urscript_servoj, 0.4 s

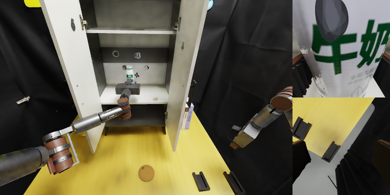R joints -59 43 97 -118 57 128 -7, 583 -451 271, 27 1 -96, 61 -77 16, 72. L joints -146 -95 143 -49 42 53 -84, 955 113 411, 99 -2 -11, -2 -100 0, 61. Torso joints 545. Base. Camera 145 2 772, 86 0 -50, 1 -100 0
servoj([-1.0318, 0.7518, 1.6850, -2.0596, 0.9940, 2.2319, -0.1292]) # right
rq_move(0) # right
servoj([-2.5427, -1.6521, 2.4940, -0.8598, 0.7252, 0.9169, -1.4673]) # left
rq_move(39) # left
set_torso([0.545])
set_base([0.000, 0.000, 0.0000])

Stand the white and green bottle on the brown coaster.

servoj([-2.3814, -1.5559, 2.5474, -1.3304, 0.6756, 1.1304, -1.3046]) # left
rq_move(49) # left
